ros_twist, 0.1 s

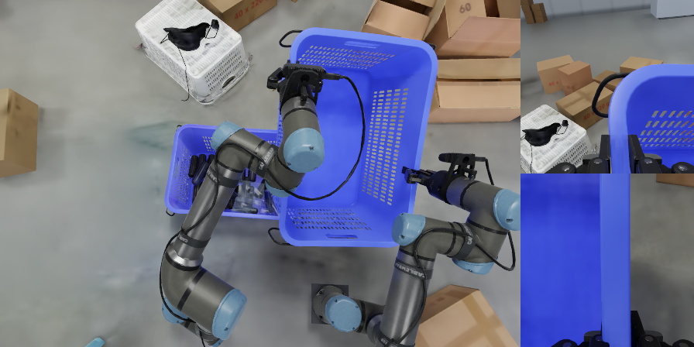R 458 -434 708, 53 24 -81, 9 -97 -23, 18. L 657 -58 918, 92 3 -39, 0 -100 -8, 18. Camera 194 1 1549, 27 2 -96, 4 -100 -1

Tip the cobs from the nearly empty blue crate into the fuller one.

right_twist: {linear: {x: 0.012, y: -0.193, z: -0.021}, angular: {x: -0.33, y: 0.23, z: 0.05}}
right_gripper: {position: 0.000}
left_twist: {linear: {x: 0.027, y: -0.132, z: -0.183}, angular: {x: -0.30, y: 0.22, z: 0.02}}
left_gripper: {position: 0.000}
